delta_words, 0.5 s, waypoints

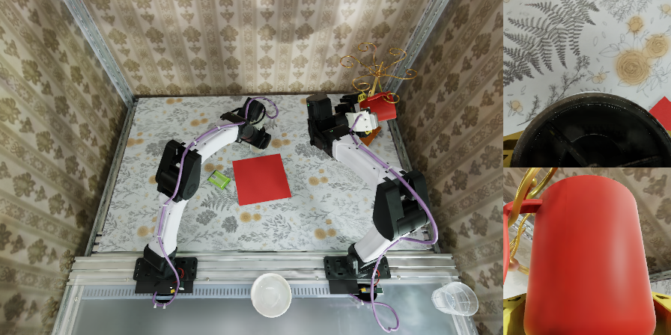R 333 641 561, 89 6 46, 29 69 -66, 75. L 1 859 628, 27 86 42, 84 0 -54, 61. Camera 933, -2 87 50, 100 2 0

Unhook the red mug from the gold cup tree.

R left 3 down 1 ccw 1 tipleft 1 close 6 L right 2 down 1 away 2 tipaway 0 close 6
